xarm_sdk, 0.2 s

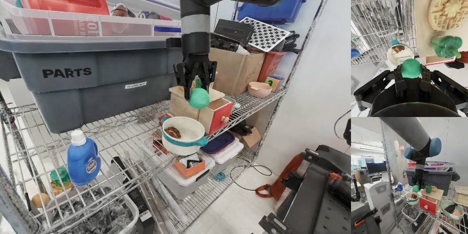R 650 12 153, -27 4 -96, -15 -99 0, 49. Camera 358 372 345, 61 -60 -51, -66 -75 9
arm.set_servo_cartesian([650.1, 11.8, 153.1, -179.8, 16.0, -8.5])
arm.set_gripper_position(487)

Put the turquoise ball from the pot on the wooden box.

arm.set_servo_cartesian([666.1, -28.6, 194.8, -180.0, 15.4, -18.1])
arm.set_gripper_position(83)
